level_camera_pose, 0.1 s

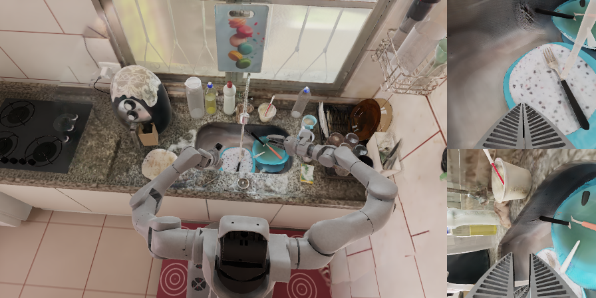R 256 1198 719, -68 49 54, 39 87 -31, 25. L -4 1342 667, 27 87 42, 81 3 -58, 0. Camera 1420, 0 88 48, 100 -1 0
R564800430432549554539587469025 L499835417527587542581503442000

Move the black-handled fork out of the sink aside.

R564800430432549554539587469026 L499839421526586543582504443000
